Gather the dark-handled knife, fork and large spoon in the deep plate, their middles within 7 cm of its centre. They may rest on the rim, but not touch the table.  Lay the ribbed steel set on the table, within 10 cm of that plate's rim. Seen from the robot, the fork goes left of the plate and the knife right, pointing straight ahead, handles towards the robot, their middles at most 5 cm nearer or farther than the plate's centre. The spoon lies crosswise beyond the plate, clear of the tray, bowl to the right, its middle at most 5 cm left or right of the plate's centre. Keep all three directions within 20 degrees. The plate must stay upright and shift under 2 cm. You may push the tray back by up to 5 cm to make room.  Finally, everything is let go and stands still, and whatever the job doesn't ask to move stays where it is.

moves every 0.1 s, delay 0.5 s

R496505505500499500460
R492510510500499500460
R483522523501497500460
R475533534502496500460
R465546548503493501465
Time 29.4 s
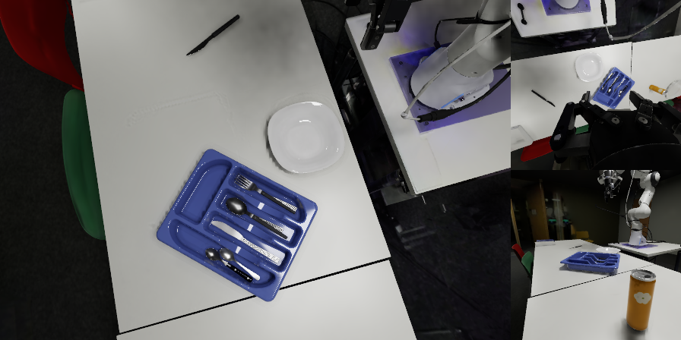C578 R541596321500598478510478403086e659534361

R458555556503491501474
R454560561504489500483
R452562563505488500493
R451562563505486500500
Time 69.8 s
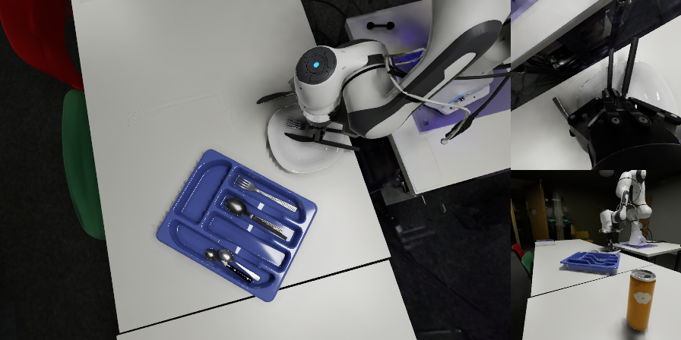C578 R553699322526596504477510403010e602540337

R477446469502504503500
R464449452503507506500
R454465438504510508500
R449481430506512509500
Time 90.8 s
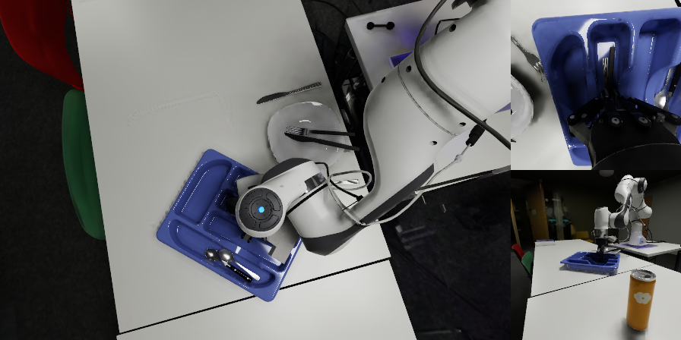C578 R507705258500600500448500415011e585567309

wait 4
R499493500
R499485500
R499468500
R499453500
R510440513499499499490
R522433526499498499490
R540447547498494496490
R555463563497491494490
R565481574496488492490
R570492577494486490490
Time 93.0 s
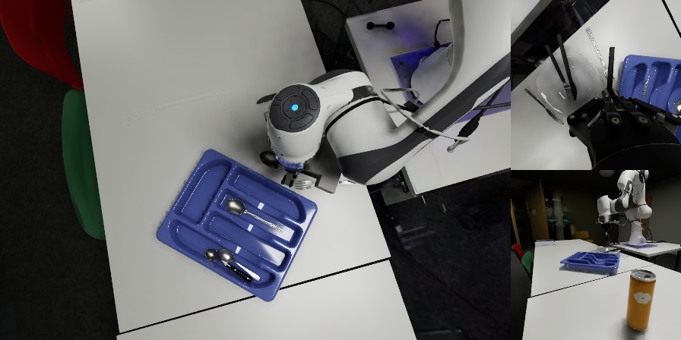C578 R535682294518598497465504406011e604540333

R497527500497498502490
R491526497497499502490
R489522496498499502490
R489520496498499502490
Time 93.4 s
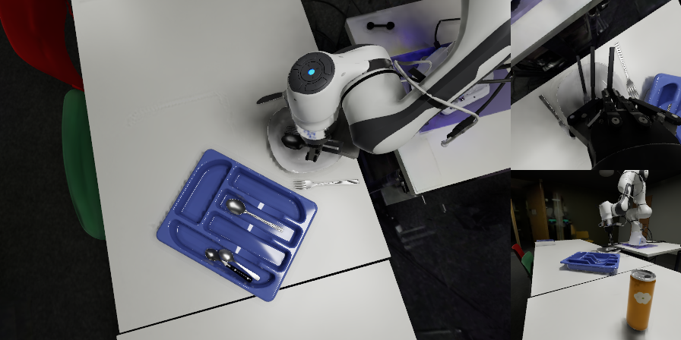C578 R548688306525597496473503404011e606538337

R488516495498499502490
R487514495497500502490
R489512496497500502490
R490510497497500503490
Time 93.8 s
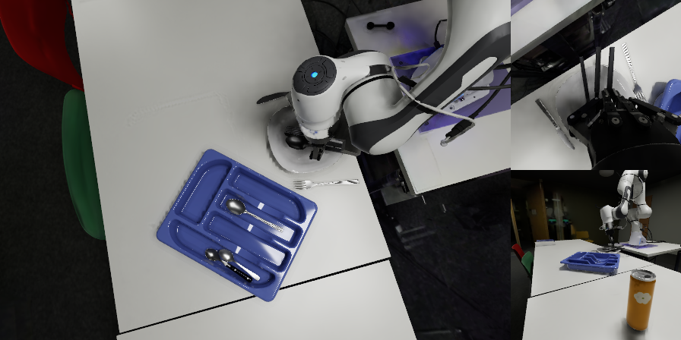C578 R550694307526597496474502403011e604539336

R490508497498500503490
R490507497498500503490
R491506497498500502490
R491505497498500502490
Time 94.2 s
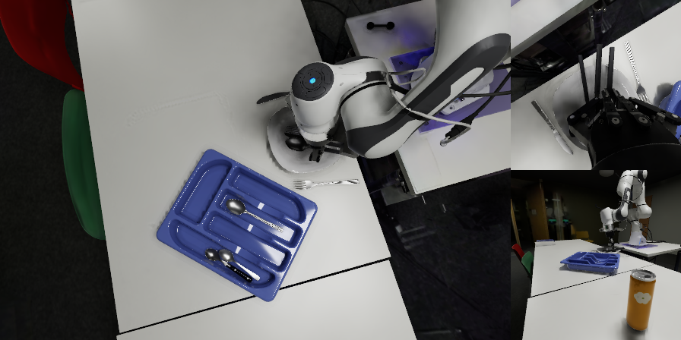C578 R550697307526597496474503403011e601541334

R491505497498500502490
R492505497
R494504498
R495502498
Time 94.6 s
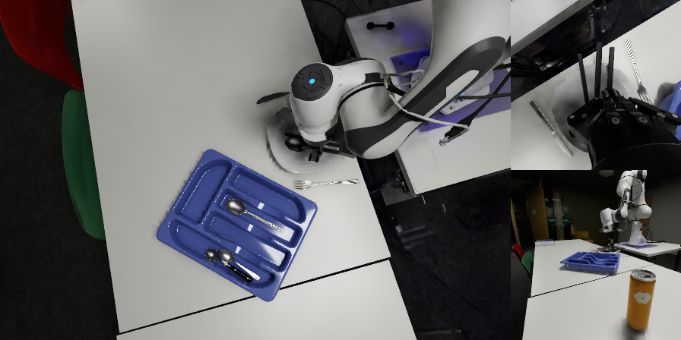C578 R550698307526597496474502403011e601541334

R497501498
hold
hold
hold
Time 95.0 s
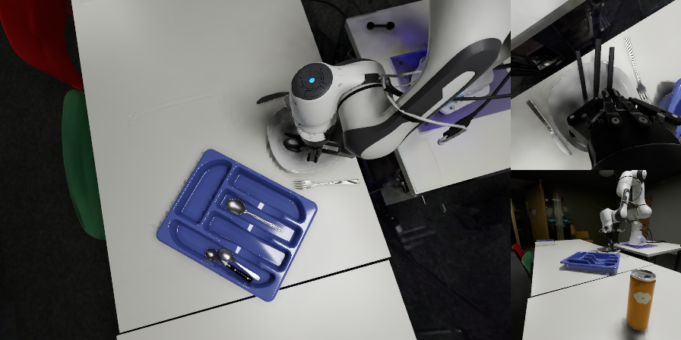C578 R549699306524597494474501403011e600542334

hold
hold
hold
hold
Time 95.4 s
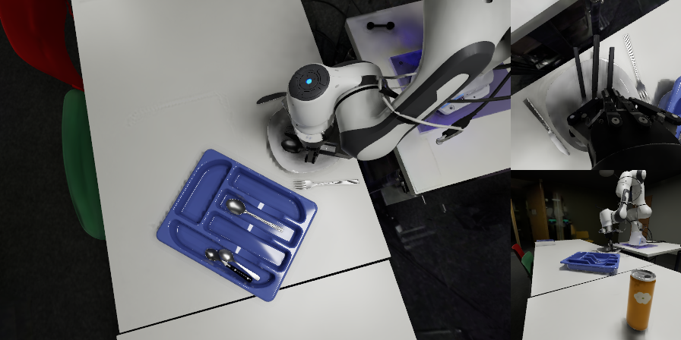C578 R547699306524597494474500403011e599543334

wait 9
R501499501500500500514
R501499501500500500512
R501491501500500500512
R501483501
R496466495
R491451489501501501500
R474450471502504504500
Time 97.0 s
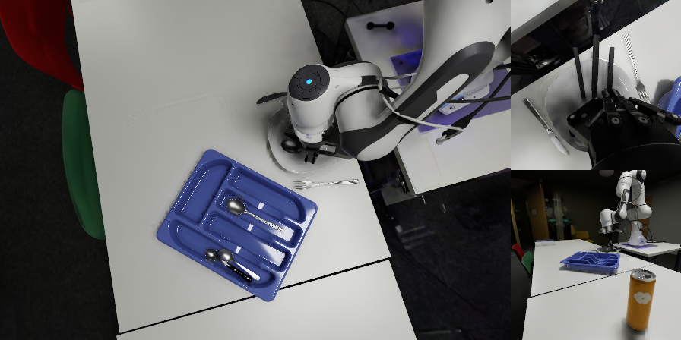C578 R547699306524597494474500403019e599542334

R459454453503506507500
R447470438504509509500
R440487431506511509500
R436501428507512509500
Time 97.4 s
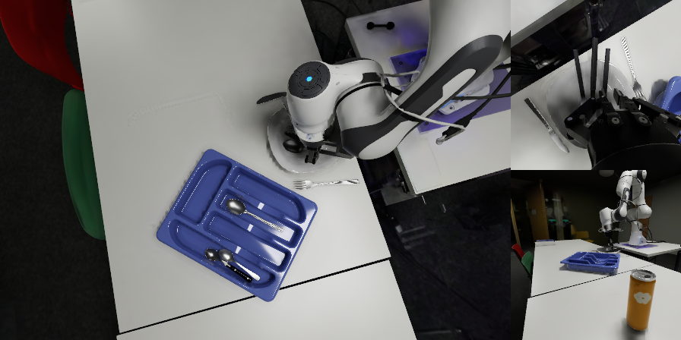C578 R547694304524597493475499403023e602541335

R433511427508513509500
R434521431508512508500
R436527435508511508500
R446535450507508506500
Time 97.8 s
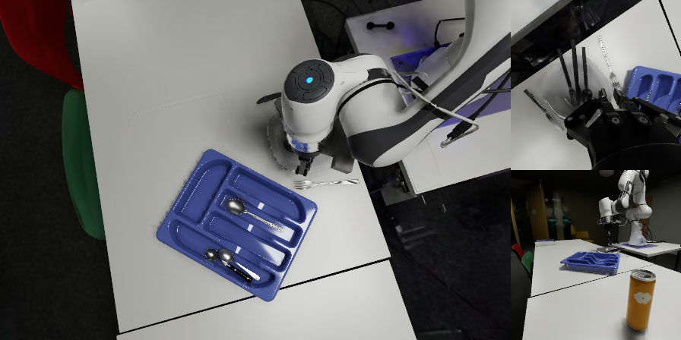C578 R534679289514599492468497405023e605540334

R455541462506506505500
R468540478505504503500
R478535489505503502500
R484524495504502502500
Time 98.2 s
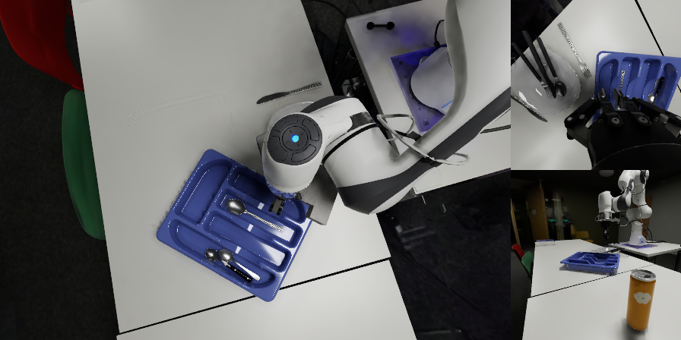C578 R518680268504600495457497410023e598547324

R488515497503501502500
R490508498502501502500
R492506498502500502500
R493506499502500502500
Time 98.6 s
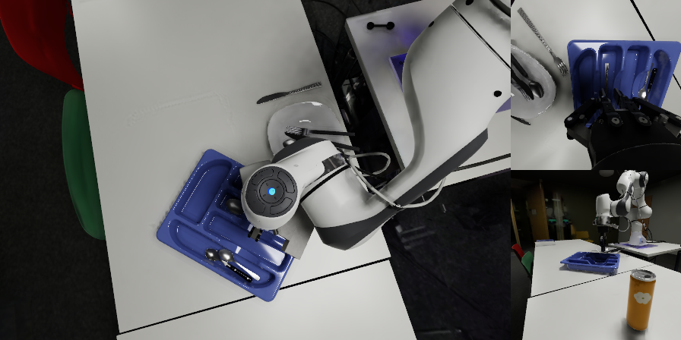C578 R510689259502600497453499412023e591556316

R494507499503500502500
R495507500
R497506499
R498504499
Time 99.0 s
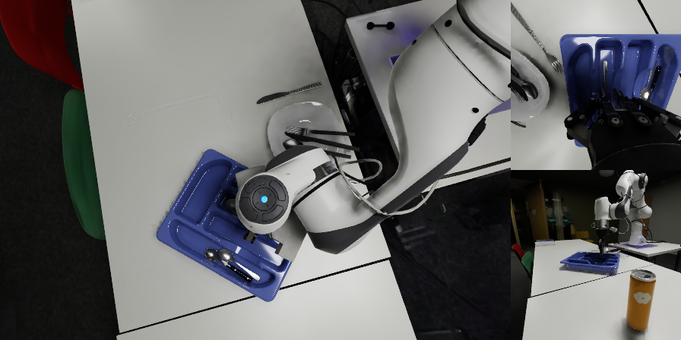C578 R508691258502600498452499412023e589559314

hold
hold
R500498501
R501498501
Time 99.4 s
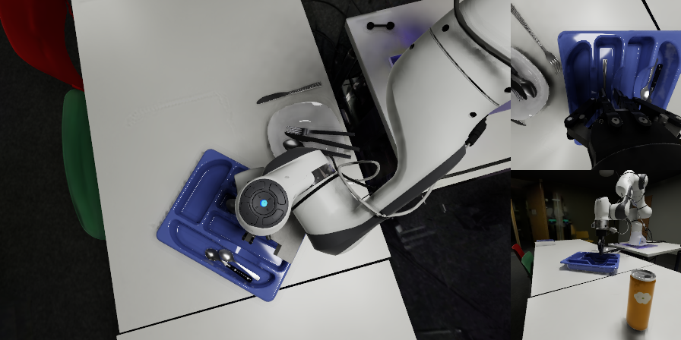C578 R507692258500600500452500412023e589560313

R501498501
R501499500
R501499500
R501499500
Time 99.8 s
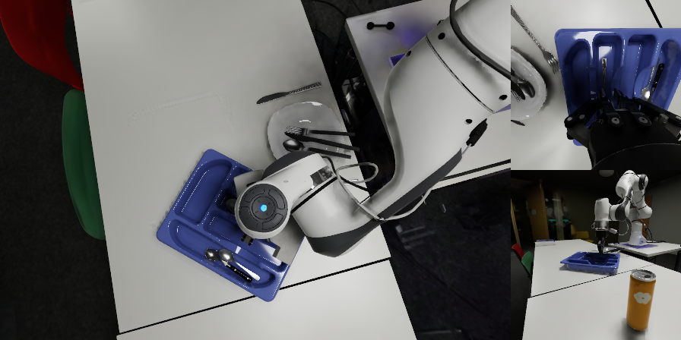C578 R507693258500600501452500412023e588562312

R502499500
R502499500
R501499500
R501499500
R501499501
R501499501
R501499500
R501499500
R499509503499499499500
R497520505499497499500
R497528505499497499500
R496535504499497500500
R497534501
R498530499
R498523497
R497518497
R496514496
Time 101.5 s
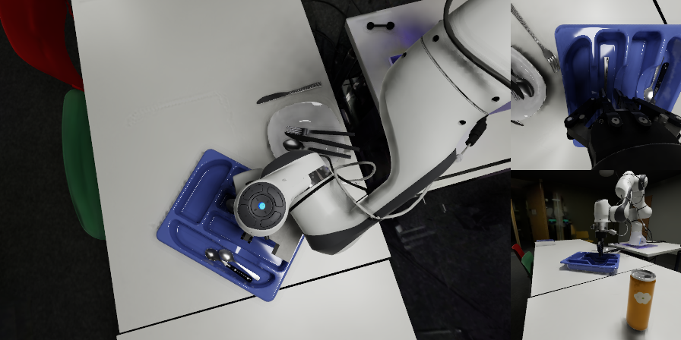C578 R506697260500600501453501412023e587563312

R495512496
R495511496
R495511496
R495510496
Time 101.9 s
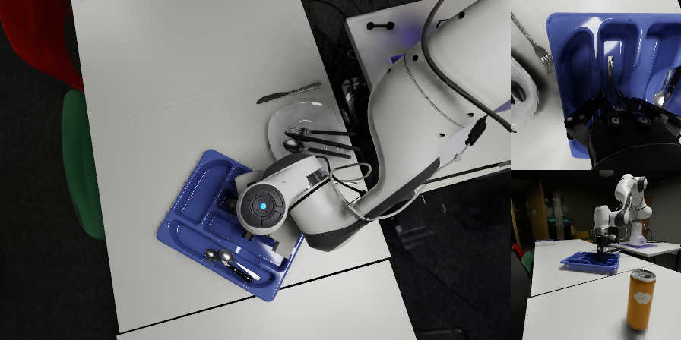C578 R507704260500600502454501411023e585566310

R495509496
R495508495
R495507495
R495507496
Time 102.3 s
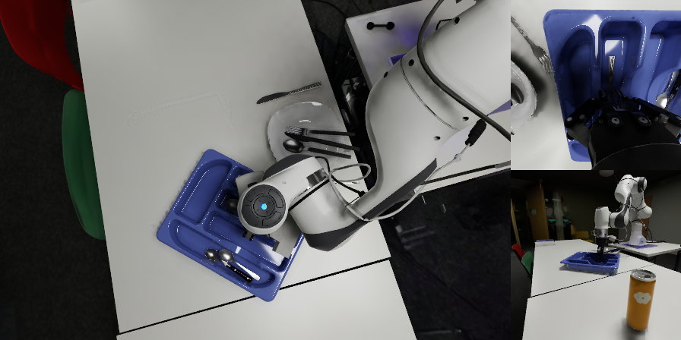C578 R507705261499600502454501411023e585567310

R497505497
R498503498
R500502499
R501502499
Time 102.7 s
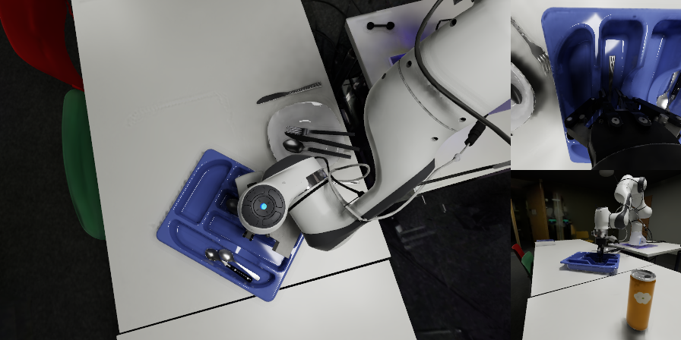C578 R507705260499600501455501411023e584568310

R502502499
R502502500500500499477
R502502500500500500477
R502502500501500499479
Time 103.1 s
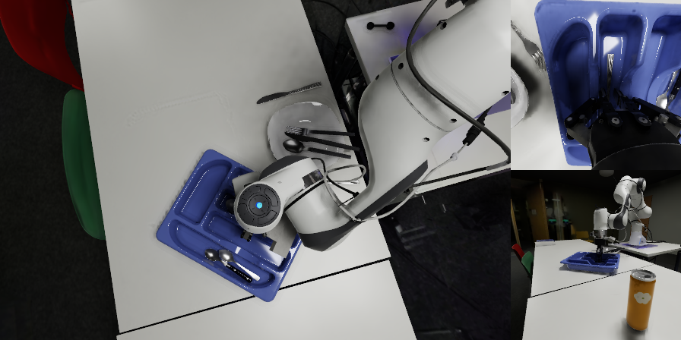C578 R505706260500600500455500411023e583569310

R502502503501500499489
R502502504501500499494
R502502504501500499494
R502502504501500499494
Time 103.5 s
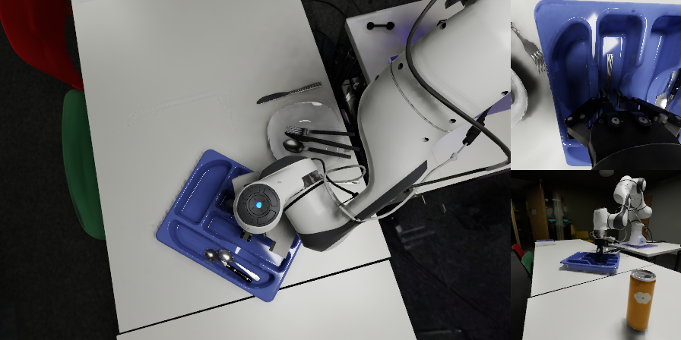C578 R505706259500600499455499411012e583569310

R502502504
R502502504
R502502504
R502495504
R502488504
R502470504
R502452504
R502430515501502499494
R502414527502504499494
R503423554503514499494
R506439578504522498494
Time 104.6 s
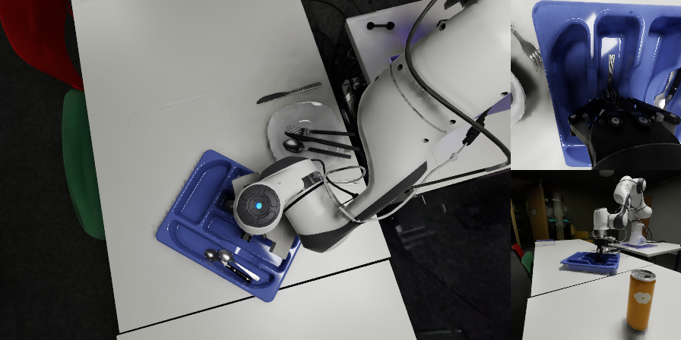C578 R505706259500600499455499411007e584568310

R509462595505532497494
R512478602505538496494
R514491599505540495494
R514497594504540495494
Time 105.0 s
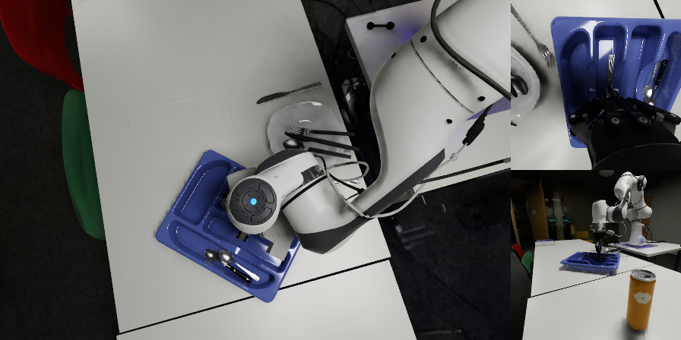C578 R502688264500600499450500414007e587560316

R514510577503535495494
R513520562502530496494
R512527538501521497494
R508532520501514499494
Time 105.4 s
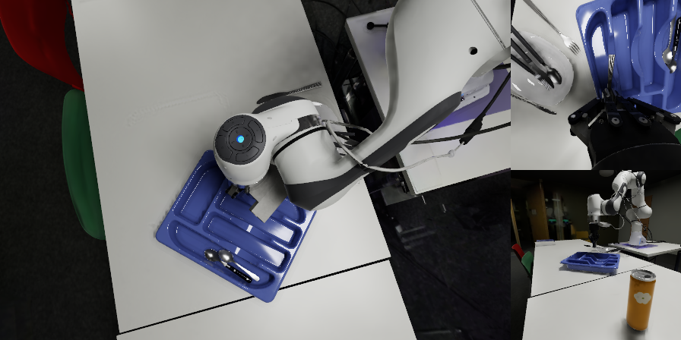C578 R501683289503600504427505432007e590553323

R504531508501509501494
R502528501500506501494
R500520499500504502494
R497514498500503502494
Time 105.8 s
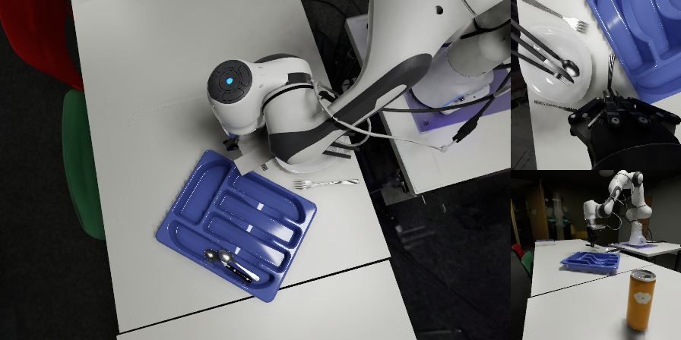C578 R504691311511599504410511458007e587553326

R495507498500503502494
R494504498499503501494
R494501498499503501494
R495500499
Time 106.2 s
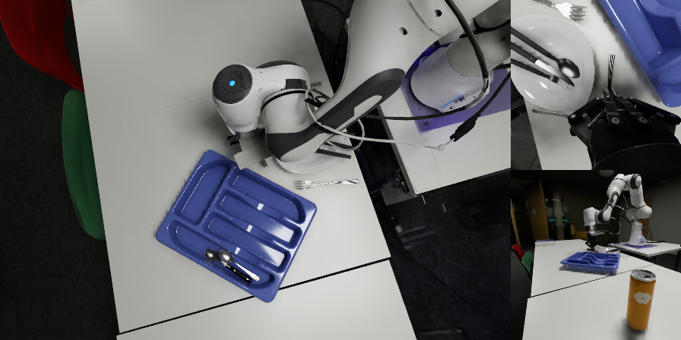C578 R505701313511599504408512462007e584557325

R497499500
R499498500
R499496500
R499494499
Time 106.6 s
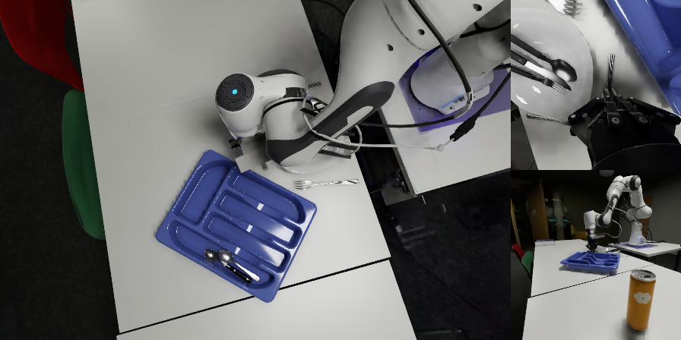C578 R505705312511599505408512462007e582559324

R498494499
R498494499
R498494499
R498494499
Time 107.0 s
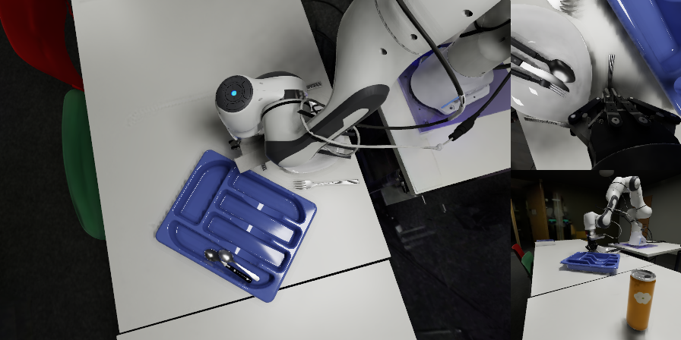C578 R505707313511599505408512463007e581560323

R499494500
R500494500
R501494500
R502495500
R502496500
R503497500
R504498501
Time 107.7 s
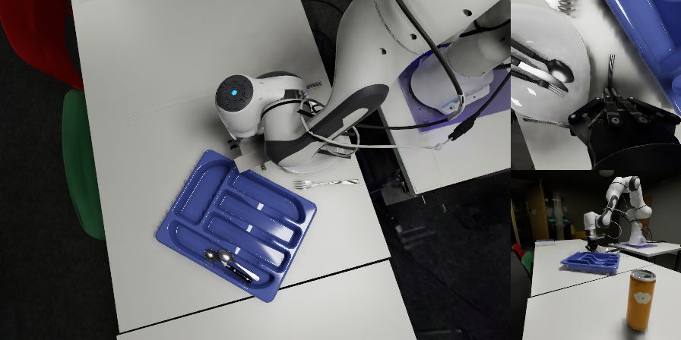C578 R504707313510599504408511463007e581560324

R504499501
R503500501
R502500501
hold
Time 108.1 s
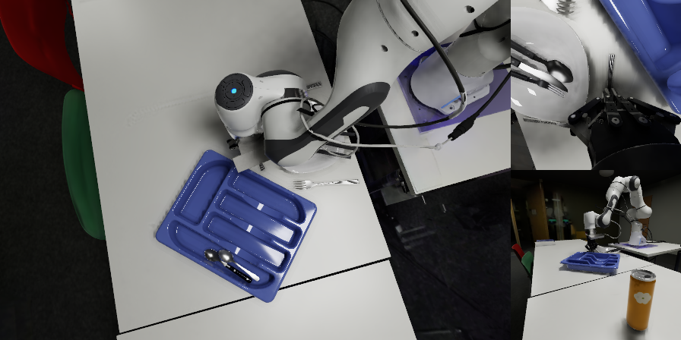C578 R503705312509599503407510464007e581560324

hold
hold
hold
R500500500500499500514
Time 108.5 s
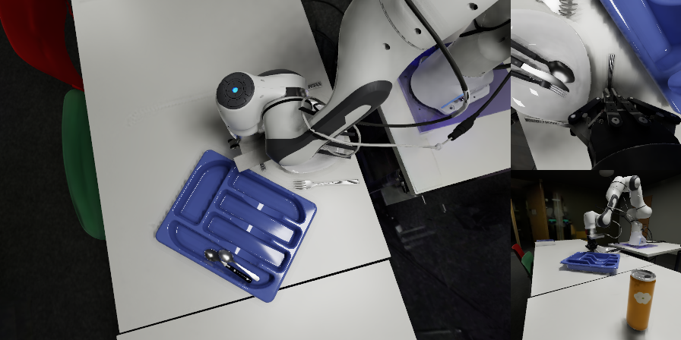C578 R504705312510599503407510464007e582559324

R500500500500499500512
R500492501500499500511
R500485501
R500468501
R502453502
